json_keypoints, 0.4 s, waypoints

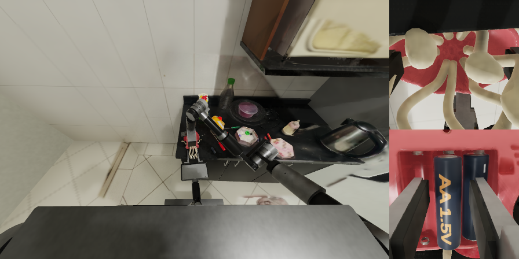R 548 23 73, 26 4 -96, 96 8 27, 20. L 471 8 24, 99 9 7, -9 100 0, 52. Base. Head 0 52. Camera 146 1 665, 63 -1 -78, 0 -100 0
{"right": {"points": [516.6, 17.5, 188.5, 529.2, 20.9, 67.6, 567.3, 24.2, 78.2]}, "left": {"points": [352.0, -2.3, 16.0, 468.1, 43.9, 24.2, 474.4, -27.7, 24.3]}, "base": [0.0, 0.0, 0.000], "head": [0.000, 0.900]}

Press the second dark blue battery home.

{"right": {"points": [525.4, 9.4, 197.4, 526.9, 11.5, 75.1, 573.2, 15.0, 84.9]}, "left": {"points": [352.1, -2.4, 16.0, 470.0, 23.8, 24.2, 472.8, -7.3, 24.3]}, "head": [0.000, 0.899]}
